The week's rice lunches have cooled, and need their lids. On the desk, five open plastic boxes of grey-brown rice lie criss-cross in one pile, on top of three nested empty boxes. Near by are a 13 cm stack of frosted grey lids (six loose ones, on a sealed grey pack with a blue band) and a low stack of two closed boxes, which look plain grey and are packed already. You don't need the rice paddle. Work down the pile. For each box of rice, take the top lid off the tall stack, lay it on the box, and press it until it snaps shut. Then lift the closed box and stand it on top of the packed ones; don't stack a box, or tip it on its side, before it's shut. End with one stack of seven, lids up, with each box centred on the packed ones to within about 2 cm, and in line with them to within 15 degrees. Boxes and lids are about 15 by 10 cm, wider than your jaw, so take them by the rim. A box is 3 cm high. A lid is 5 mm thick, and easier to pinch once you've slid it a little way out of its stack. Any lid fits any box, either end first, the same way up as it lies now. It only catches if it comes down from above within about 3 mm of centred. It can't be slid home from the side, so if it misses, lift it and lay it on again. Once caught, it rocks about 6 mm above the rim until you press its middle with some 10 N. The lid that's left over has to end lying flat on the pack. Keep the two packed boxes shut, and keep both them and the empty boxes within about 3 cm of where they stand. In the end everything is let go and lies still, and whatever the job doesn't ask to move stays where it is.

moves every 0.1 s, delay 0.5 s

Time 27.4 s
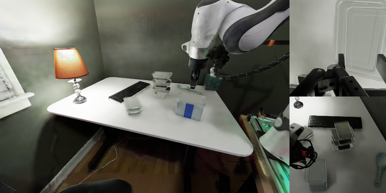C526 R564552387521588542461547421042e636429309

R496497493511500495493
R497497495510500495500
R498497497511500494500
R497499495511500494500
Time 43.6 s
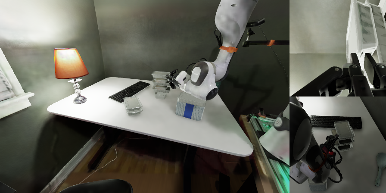C526 R539556443459502591500600498015e601443357

hold
hold
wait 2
R500499500500500500485
R500499500500500500485
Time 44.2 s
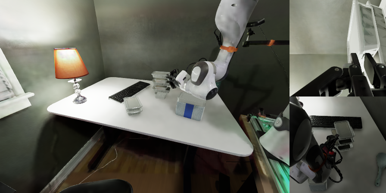C526 R539555444460501591500600498015e601443357

R500500500500500500487
R501499500
hold
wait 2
Re495499494
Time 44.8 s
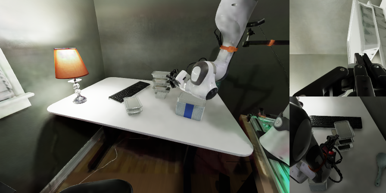C526 R539555444460501591500600498003e601443356

R499491499499502500498e499494487
R497483498497505501498
R487477491495511502498
R480479485493515502498
R471487477492515503498
R471490478493513503498
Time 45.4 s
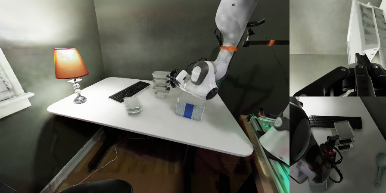C526 R539555444460502592500600498003e602441354

R479494485495510502498
R476496483496510502498
R473498481496510503498
R470498478496511503498
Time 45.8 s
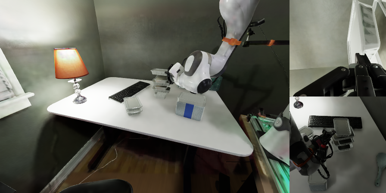C526 R532546437477510597495599489003e602438346

R471498478496510503498
R473499480496511503498
R472501479496510503498
R481501487498507502498
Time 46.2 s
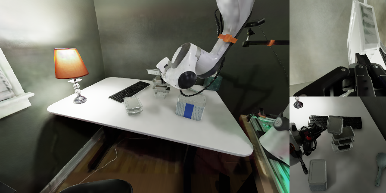C526 R522545429491517598488598482003e598439343

R482501487498506502498
R479502485498508503498
R469503477497510504498
R479502485499507502498
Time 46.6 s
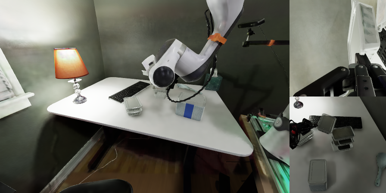C526 R511545420504523597480596478003e591442343

R482504488498506502498
R480505487498508504498
R470508478497510505498
R470510476498510504498
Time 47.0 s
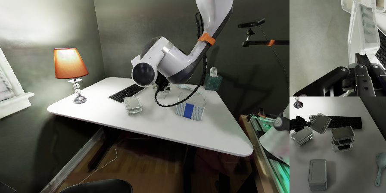C526 R502546413513527595473594477003e585447344

R473512480498510505498e471530492
R476510484499510504498e474529491
R476515483499510504498
R477519483499511505498
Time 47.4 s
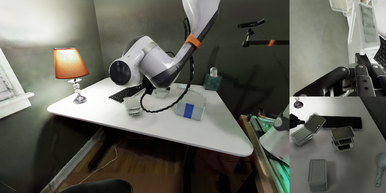C526 R494548406521532592466591476003e576455344

R482517488499509505498
R488519492500508504498
R492522494500508504498
R495525498500505502498
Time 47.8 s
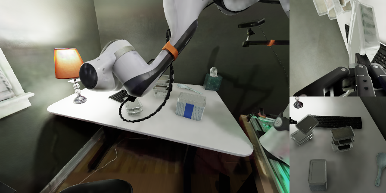C526 R484554397531537587457587478003e565467341

R496523500
R493516499
R486513498
R487511498
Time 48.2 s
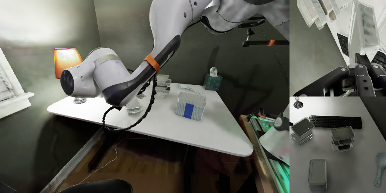C526 R479563393539542582448583482003e558478340

R490512498
R492512498
R491512498
R492512498
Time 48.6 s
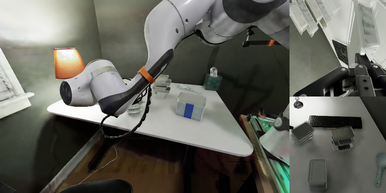C526 R476570392540542581447583483003e555486338

R494511499
R495511499
R495510499
R496511499
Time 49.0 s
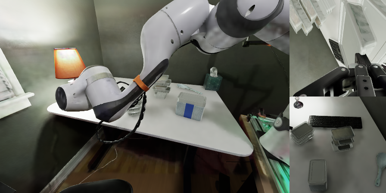C526 R473574391540541582448584484003e553493336

R496511499
R496510499
R497508499
R499505500
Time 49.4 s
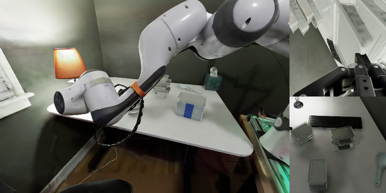C526 R472576391540541582448584484003e552497335

R499504500
R499504500
R499504500
R500503500
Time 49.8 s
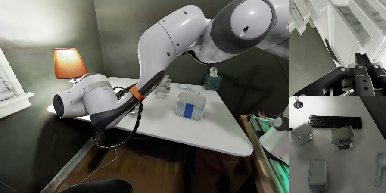C526 R471578391540541582448584484004e551500334

R500503500
R500503500
R500503500499500500514
R500503500499500500512
R500502500500500500511
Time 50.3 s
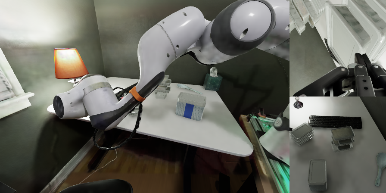C526 R470578391540541582448584484004e551500334

R502499501
hold
hold
hold
hold
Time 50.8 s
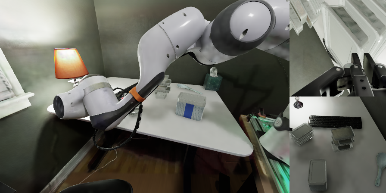C526 R470580391540542582447583483016e551501334

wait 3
R495496492
R490493485
R499487485494498502500
R508490493493498502500
R520483502488495504500
R527485502488494504500
R534485498488494504500
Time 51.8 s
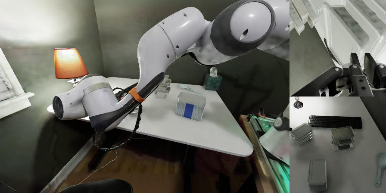C526 R469577388539541582447583483015e552498335

R536487500490496503500
R533490501490496503507
R534491501491496503507
R535489500491496503506
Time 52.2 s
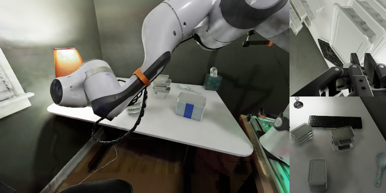C526 R473571386533554578446578469015e558482340

R535490501491496503506
R535490501491497502506
R535491501491497502505
R534491501491497502506e537470484
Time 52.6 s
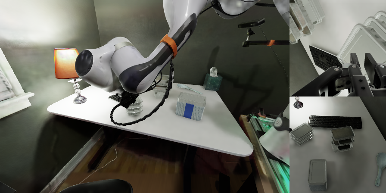C526 R487566387526565571445571456022e572460347

R535491501491497503506e537472479
R535491500491497503505
R535491501491497502506
R535492501491498502506
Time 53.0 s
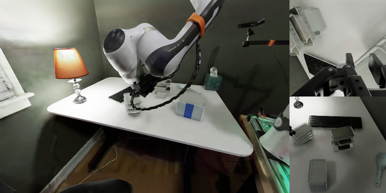C526 R501561388521574564446563445028e588446346

R534491501492498502505
R534491501492497503506
R534492501491497503506
R534492502491498502505
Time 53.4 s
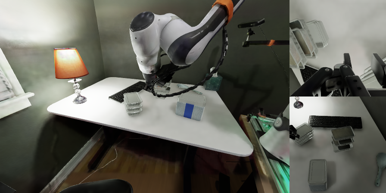C526 R515557389516582555447554435035e602436338

R534492501491498502506
R534492501491498502506
R534492501491498503506
R533492501491498503509
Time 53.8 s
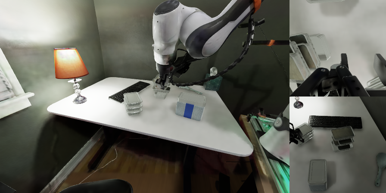C526 R529554391512588546448545428047e614431326

R533492501490497503507
R534492502490497502506
R532492501490498502500
R527493500491499502500
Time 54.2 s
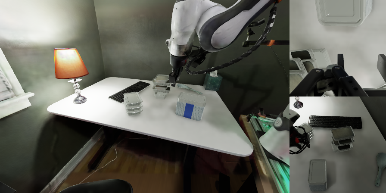C526 R544550392509593535449535422053e625429316

R523494500492499502500
R519496500493499502500
R512497500495499502500
R510498500495499502500
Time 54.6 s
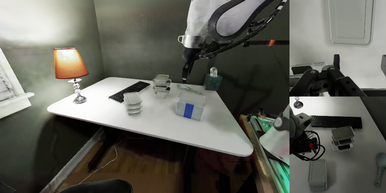C526 R558547393505597522451522416060e634429310

R508498499494499501500
R508497499494499501500
R506496500495499501500
R506498499495499501500
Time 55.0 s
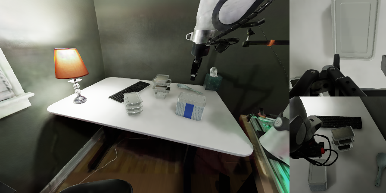C526 R566545394503599513451513414060e640430308

R506498500495500501500
R506498501496500501500
R503499500497500501500
hold
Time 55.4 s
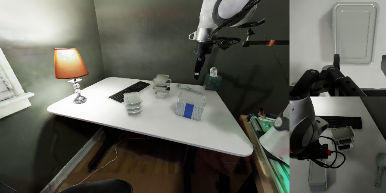C526 R569545394502600506453506412060e642430308

hold
hold
hold
hold
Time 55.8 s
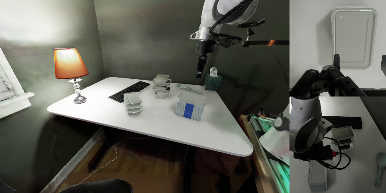C526 R572544394500600500453500412060e642430309

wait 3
R498514502502500499500
R497529504504500498500
R497532504504499498500
R497531504504500499500
R498527505503500499500
R498529504503500498500
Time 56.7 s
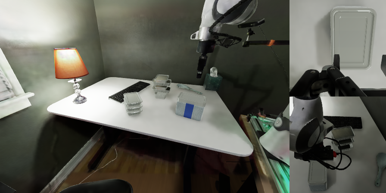C526 R571545394500600500453500412060e641430311

R498525504
R499517504503500499500
R500515502
R500513501
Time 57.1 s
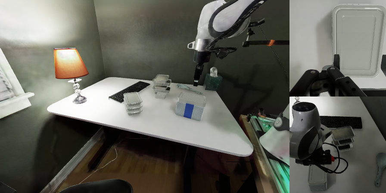C526 R570558395503600504453505412060e635429317

R500509501
R500507502
R500507502502500499500
R500508502
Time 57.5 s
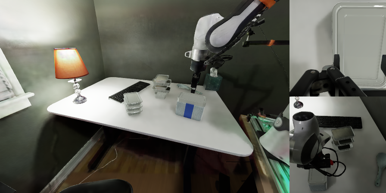C526 R569567396504600507453508412060e629428323

R500508501
R501507501
R501504501
hold
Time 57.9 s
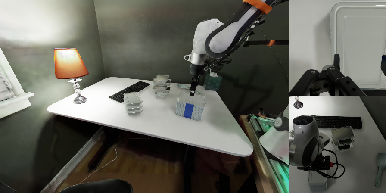C526 R569570396505600507453509412060e627429326

hold
hold
R501501500
R501503500
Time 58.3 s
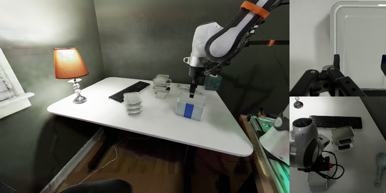C526 R569573396505600508453510412060e625429328

R501504500
R500504501
R500503501
R500503500
R500500500
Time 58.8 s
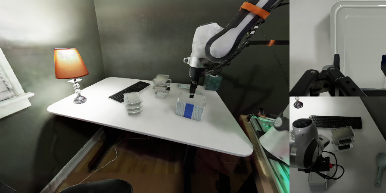C526 R569573396505600508453510412060e624429328

hold
hold
hold
R500501500
